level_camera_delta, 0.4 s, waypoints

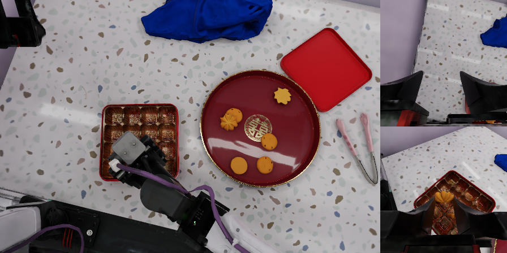R -131 623 86, -68 30 67, 70 0 72, 43. L -336 516 309, 1 72 70, 100 -1 -1, 89. Camera 735, 1 98 21, 100 -1 0

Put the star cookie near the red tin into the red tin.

R502535499500500499488 L500500500500500500500
